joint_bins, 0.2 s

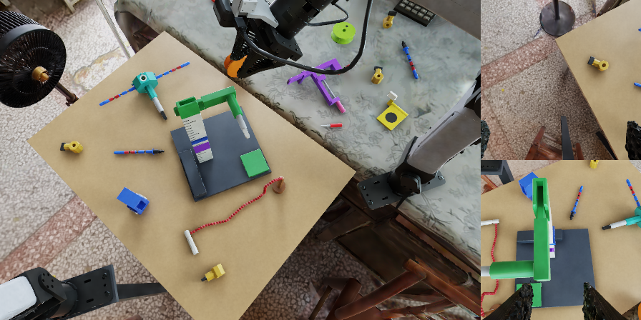R joints 40 93 103 -68 -32 -40, 235 -82 305, 1 69 -72, 100 -1 0, 36. L joints 13 76 98 -85 6 10, 268 446 308, 45 0 -89, 2 -100 1, 94. Camera -83 15 709, 36 -10 -93, -32 -95 -2

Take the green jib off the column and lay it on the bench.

131 129 125 134 129 129 95 128 128 128 128 128 128 255
